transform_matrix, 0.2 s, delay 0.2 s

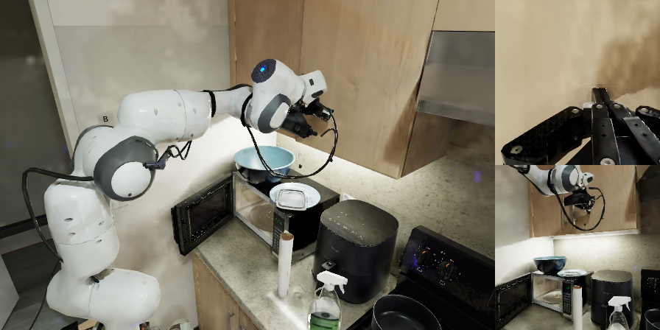R 733 -94 708, 86 -5 -51, 8 100 3, 1. Camera -134 -590 986, 65 64 -42, 70 -71 0
matrix: -0.508 0.077 0.858 0.733 0.069 0.996 -0.049 -0.094 -0.858 0.034 -0.512 0.708; gripper: 0.001

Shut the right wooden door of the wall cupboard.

matrix: -0.497 0.085 0.864 0.746 0.045 0.996 -0.072 -0.094 -0.867 0.003 -0.499 0.717
